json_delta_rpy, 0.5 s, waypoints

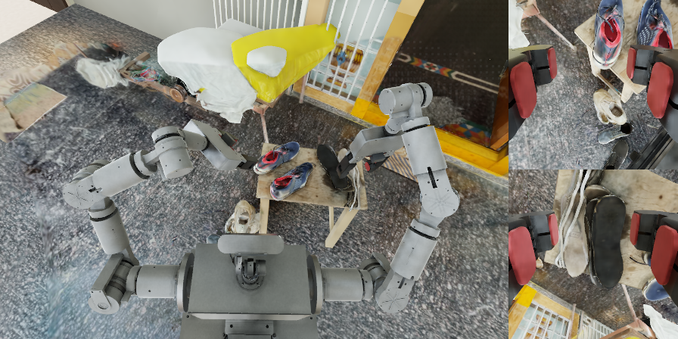R 442 -418 655, 11 2 -99, -23 97 0, 106. L 471 39 724, 47 -37 -80, -76 -64 -15, 106. Camera -144 1 1586, 53 -1 -85, 1 -100 2

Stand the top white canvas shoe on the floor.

{"right": {"position": {"x": -0.6, "y": -1.4, "z": -1.9}, "rotation": {"roll": 0.1, "pitch": -0.5, "yaw": -0.1}}, "left": {"position": {"x": 26.3, "y": 59.8, "z": -167.7}, "rotation": {"roll": 8.9, "pitch": 8.4, "yaw": 18.4}}}
